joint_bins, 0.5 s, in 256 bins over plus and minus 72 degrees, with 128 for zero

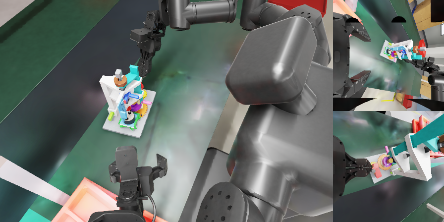R joints -54 -56 58 -95 -18 36 69, 504 -210 111, 3 46 -89, 99 -11 -2, 0. L joints -43 102 -59 -153 77 27 2, 297 137 191, 40 -58 -71, -82 -57 0, 108. Camera 101 321 886, 25 -46 -85, -88 -47 0

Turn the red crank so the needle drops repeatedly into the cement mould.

128 128 128 128 128 128 128 0 128 128 128 128 128 128 128 255
